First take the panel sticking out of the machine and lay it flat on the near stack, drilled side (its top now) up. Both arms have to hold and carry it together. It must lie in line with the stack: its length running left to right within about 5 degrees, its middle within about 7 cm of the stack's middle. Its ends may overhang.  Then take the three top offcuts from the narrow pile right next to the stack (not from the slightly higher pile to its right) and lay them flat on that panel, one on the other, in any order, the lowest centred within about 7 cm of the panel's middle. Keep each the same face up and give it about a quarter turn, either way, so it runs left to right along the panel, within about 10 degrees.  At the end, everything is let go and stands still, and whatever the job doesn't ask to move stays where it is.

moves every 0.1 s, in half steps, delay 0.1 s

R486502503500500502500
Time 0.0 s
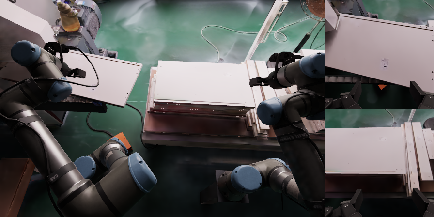C559 R609667384502588548600500496087 L394664395498587550600503498088

R472504505500500506500
R438510509499500512500
R417516512497502516500
R381522518495502522500
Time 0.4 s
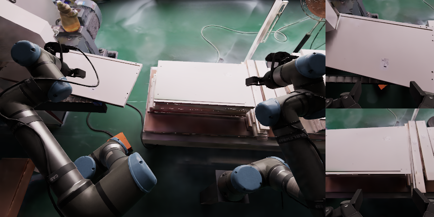C559 R600668386496588548600507496087 L394664395498587550600503498088

R365526523495502526500
R349526526495502528500
R349528526497502528500
R347528524498502530494
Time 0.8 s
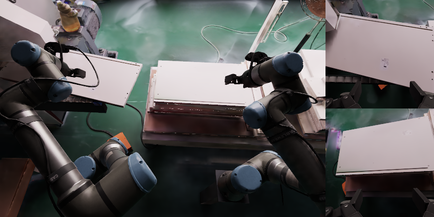C559 R574673390482587546597523494087 L394664395498587550600503498088

R347528524496502530494
R347526524496502530493
R347528526495502528500
R347528524495502528500
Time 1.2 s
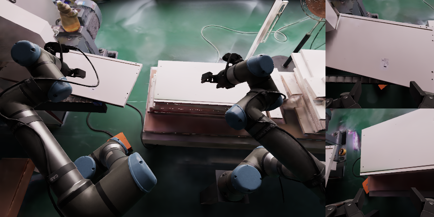C559 R546678395466583544591542492081 L394664395498587550600503498088

R347528524495502528500
R347526524496502530500
R349528524496500530500
R349528524495500528495
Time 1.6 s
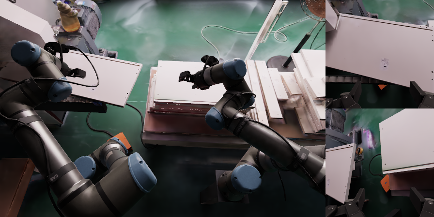C559 R518683400451576542581558490080 L394664395498587550600503498088

R349528524495502528495
R347526524495502528494
R347524526496502530500
R353530526495502528500
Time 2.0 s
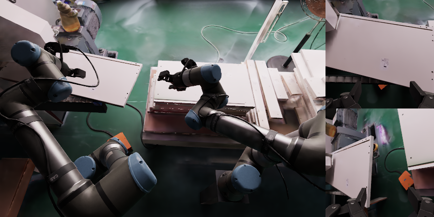C559 R490688404438567541569571487075 L394664395498587550600503498088

R359534525495502526500
R375546527497500520500
R387554530499500514500
R415558528498500508500
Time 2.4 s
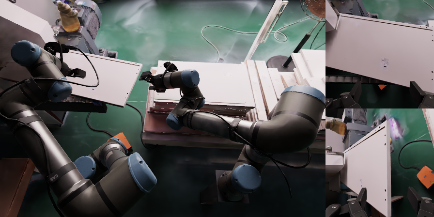C559 R467696409430559540558580486075 L394664395498587550600503498088

R435556527
R463542520
R475530513
R488512505
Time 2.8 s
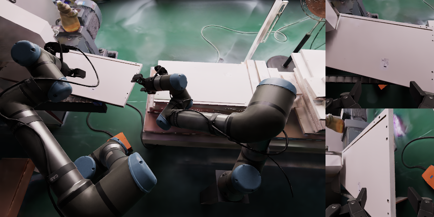C559 R458704413429558540557581485075 L394664395498587550600503498088

R494506502
hold
hold
R492506504
R484510507
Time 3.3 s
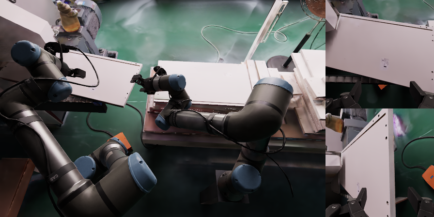C559 R457705414429558540557581485075 L394664395498587550600503498088

R469524516500502500495
R457532522500502500495
R449542527500500500493
R449540527
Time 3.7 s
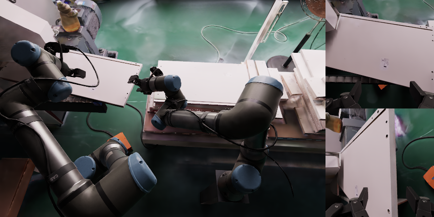C559 R450710417429558540557581484069 L394664395498587550600503498088

R455536522500500500493
R463530520500500500495
R477520513500500500493
R484512509
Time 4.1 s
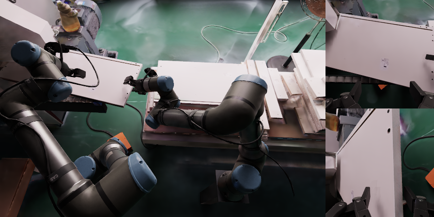C559 R443716421429558540557581485062 L394664395498587550600503498088

R494504504500500500460
R498502502500500500460
R500500500500500500460
R500498500502500500460
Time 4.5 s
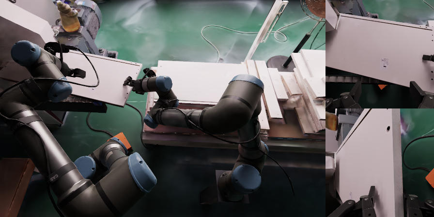C559 R443717421429558540557581485045 L394664395498587550600503498088

R500498500500500500460
R500498500500500500460
R504498498
R508496496
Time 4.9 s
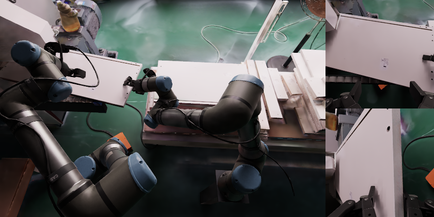C559 R443717421429558540557580484045 L394664395498587550600503498088

R519494487
R527494483502502500490
R541492476
R547492472
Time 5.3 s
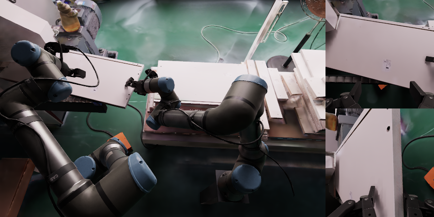C559 R447716418430558541558580485045 L394664395498587550600503498088

R556492465500502502490
R560492463
R562492461500504502490 L498500502498496496500
R562492461 L496500506498490492500
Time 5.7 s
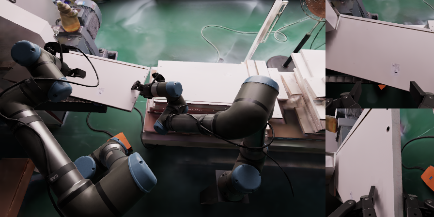C559 R458716412430558541557581484044 L394664395498587550600503499088

R560492461500504500490 L491500513495478482500
R562492461 L487500517493470474500
R562494461 L479502525488458463500
R562494461500502502490 L476502529486450459500
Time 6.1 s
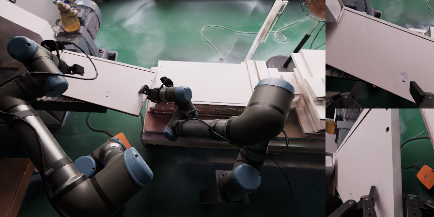C559 R469716404431558543557580483043 L392664398503589545598488516088

R560494461 L470504534482442455500
R560494461502504502490 L470504534480438455500
R560494461 L468508534478436455500
R560494461 L468508534476436455500
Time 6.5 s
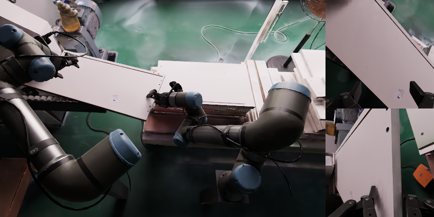C559 R481716397431558544557580482042 L387665404513592537577467554088

R562492465500502502490 L466510534474438457495
R562494465 L466510534472438457495
R564494469 L466512532470438460494
R565494473 L466514532468436460500
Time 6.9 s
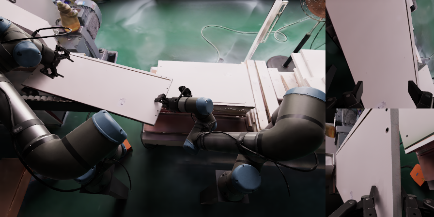C559 R492715390432558544556581481042 L381667410525592528539463584083

R567494480 L464516532466436462500
R569494484 L464516532464436464500
R572496492500498500490 L464518532462438466500
R574496498 L464518532462438466500
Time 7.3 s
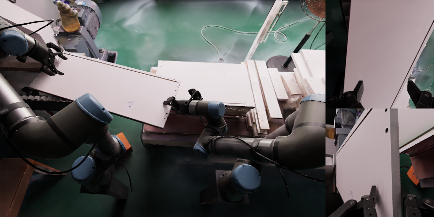C559 R505715387431558544556581481041 L374670415537591520494481598081

R577496508500496500490 L464520530460438466500
R577496512502494500490 L462522530458438466500
R577496522502494500490 L462524530454438466495
R575498524500492500490 L462524530452440468495
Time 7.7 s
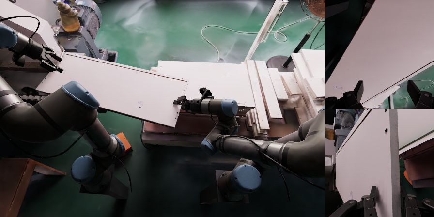C559 R519715389430558542557581484041 L368674421550586514455512589081

R576496532500494502490 L461526528450442469494
R576496534500492502490 L461528528448442469500
R574496538502492500490 L459530528446442471500
R574496538502492500490 L461530528446444471500
